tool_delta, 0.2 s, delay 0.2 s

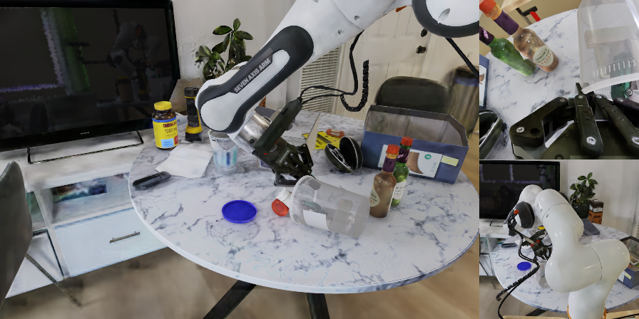R 183 382 612, 78 56 -26, -58 50 -65, 6. Camera 460, 0 46 89, 100 -1 0

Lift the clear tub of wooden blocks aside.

R537498515498502502494
